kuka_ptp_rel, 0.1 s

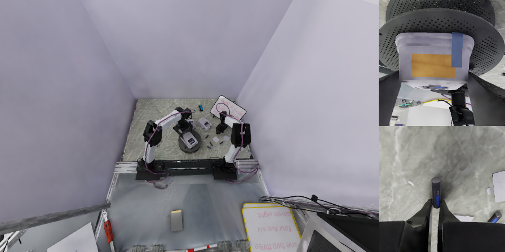R joints 1 107 65 -42 7 44, 321 -295 19, 11 -11 -99, -69 -72 0, 9. L joints -40 118 102 -76 10 -80, 250 14 118, -15 -11 -98, 64 -77 -1, 85. Camera -160 12 972, 50 -3 -87, 1 -100 3

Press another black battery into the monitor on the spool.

R: PTP_REL {A1 0.96, A2 -2.27, A3 2.43, A4 -5.08, A5 -1.69, A6 1.41}
R: GRIP(0.0)
L: GRIP(43.8)
